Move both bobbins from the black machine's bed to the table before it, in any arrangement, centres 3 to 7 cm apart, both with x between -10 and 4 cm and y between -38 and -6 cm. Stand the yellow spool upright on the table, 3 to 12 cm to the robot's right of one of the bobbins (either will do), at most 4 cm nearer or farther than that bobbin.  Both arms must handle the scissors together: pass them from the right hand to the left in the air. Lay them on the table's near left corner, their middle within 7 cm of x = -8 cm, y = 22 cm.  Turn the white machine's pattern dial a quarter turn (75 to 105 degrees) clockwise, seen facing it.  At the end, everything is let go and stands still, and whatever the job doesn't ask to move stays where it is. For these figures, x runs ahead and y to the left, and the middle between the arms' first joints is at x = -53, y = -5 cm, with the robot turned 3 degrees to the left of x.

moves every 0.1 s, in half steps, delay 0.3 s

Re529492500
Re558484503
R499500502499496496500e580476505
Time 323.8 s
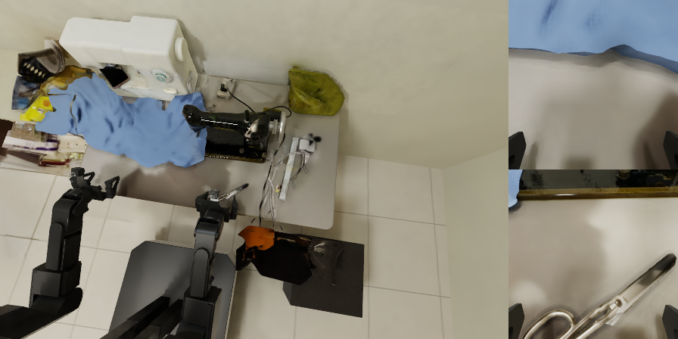C574 R470714286512563577599500485099e466710175 L359714304515562577599497484100e330710196

R502498501499496496500e579474507
R496498501499496496500
R496492505502496494500
R496492505
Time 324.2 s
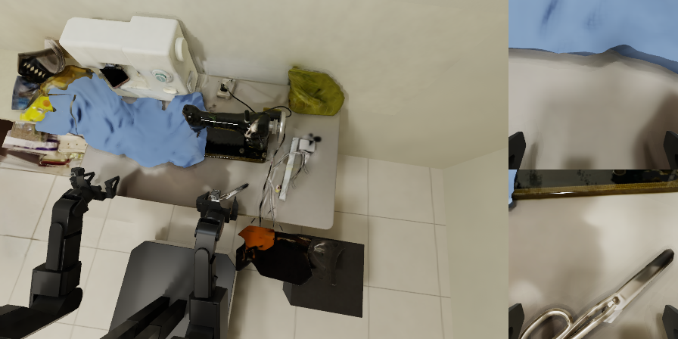C574 R471715285513564576598501483099e474708175 L359714304515562577599497484100e330710196

R495496503
R496498501
hold
hold
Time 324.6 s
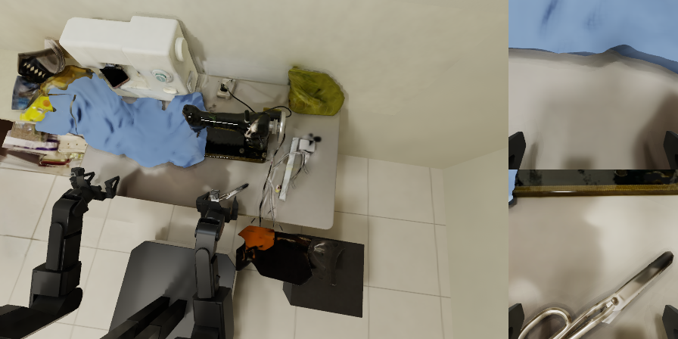C574 R471714285513563576599499484099e478706175 L359714304515562577599497484100e330710196

hold
R504500499
R504500499
hold
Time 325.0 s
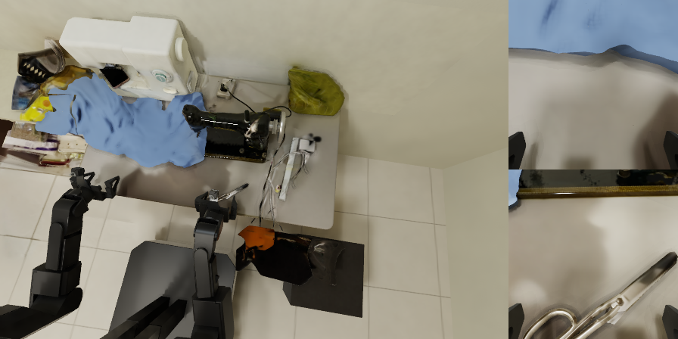C574 R470714285512563577599500484099e478706175 L359714304515562577599497484100e330710196

hold
R504502501497516503493
R506504500494532505493
R494506507496538507487
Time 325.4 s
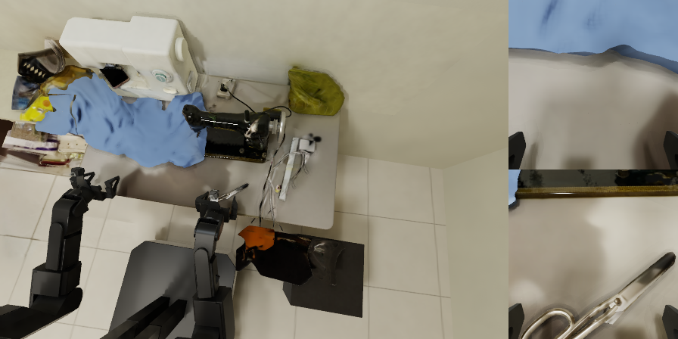C574 R470714285513563577599499484099e478706176 L359714304515562577599497484100e330710196

R479514506495536511491
R486520504491536508487
R491520503491536508492
R486520504493536510487
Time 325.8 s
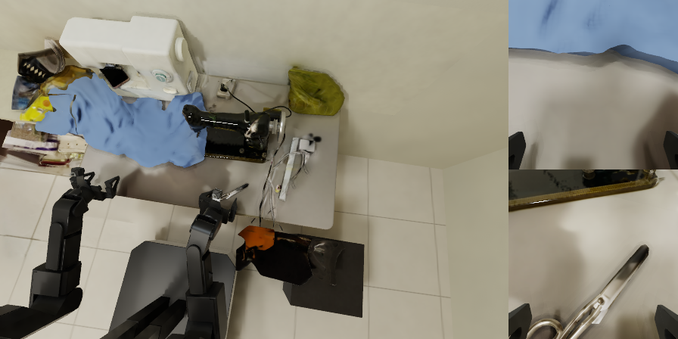C574 R474713285528564571593500463085e471708179 L359714304515562577599497484100e330710196

R488520505491538510492
R491522503491538510487
R497522503491540510492e454496551
R498524499489540509486e462492549
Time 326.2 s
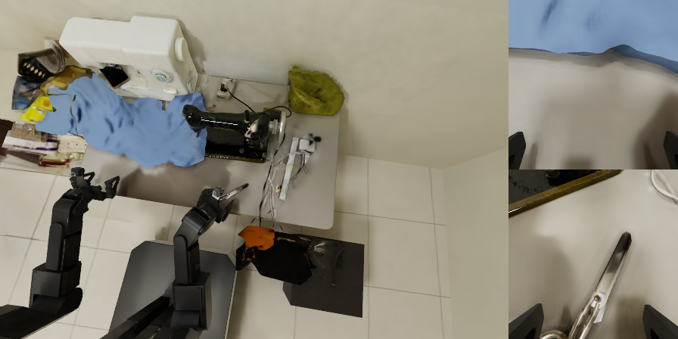C574 R474713285544567559580501440068e459710187 L359714304515562577599497484100e330710196

R497522503490536505492
R484532506493522508492
R483544501493512508500
R496544493493508504500
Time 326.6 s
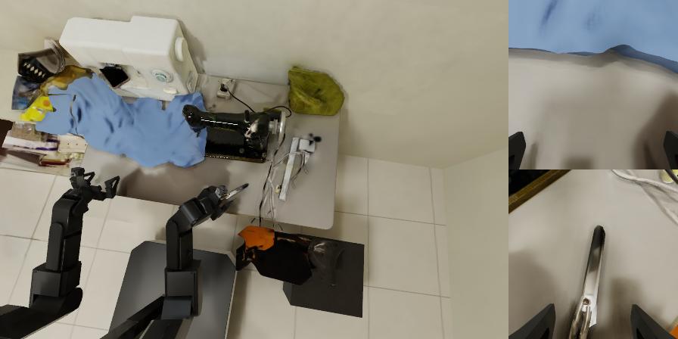C574 R476714285556571543560501420051e452710196 L359714304515562577599497484100e330710196

R493538494493506504500e510498503
R488534497494504505500e513498504
R493526502496500501500
R502524499
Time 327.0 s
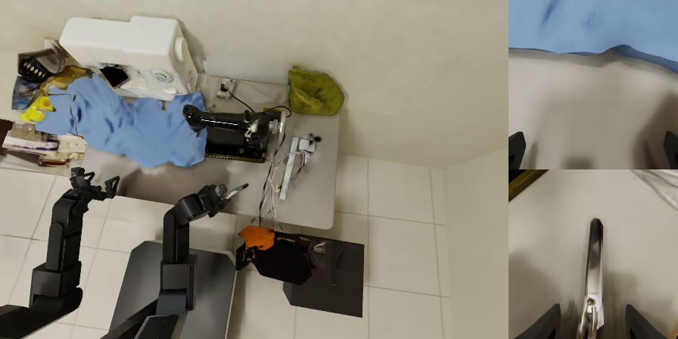C574 R475718286558572536552501415046e448709200 L359714304515562577599497484100e330710196

R501526496496504501500
R501520496496504501500e512498503
R499516498e512498503
R499508502
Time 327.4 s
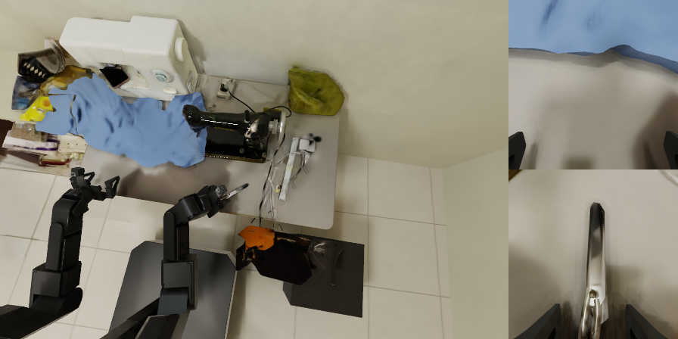C574 R474722286558573535551502414046e449709200 L359714304515562577599497484100e330710196

R499510498
R497510497
R497510497
R497508497
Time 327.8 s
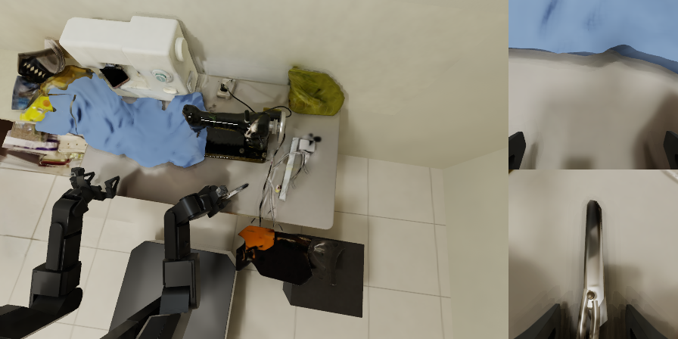C574 R475723286558574534549502413046e451708201 L359714304515562577599497484100e330710196

R499506498
R498504499
hold
hold
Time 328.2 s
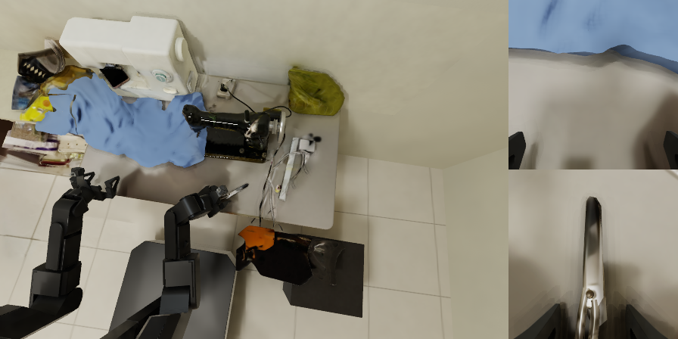C574 R475724286558574534549501413046e451708201 L359714304515562577599497484100e330710196

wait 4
R501502498498500499460
R501502498498500499460
R498504499499498502468
R500502500500498500480
R498500499500500500480
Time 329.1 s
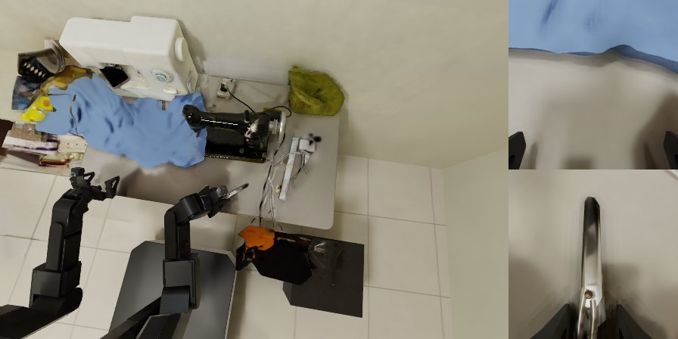C574 R475724285559574533549500413027e451708201 L359714304515562577599497484100e330710196

R498500501500500500480
R496470501500496500490 L508494500502508501500
R496440501500494500490 L515490500503518503500
R497434503505494497490 L511490499503516503500
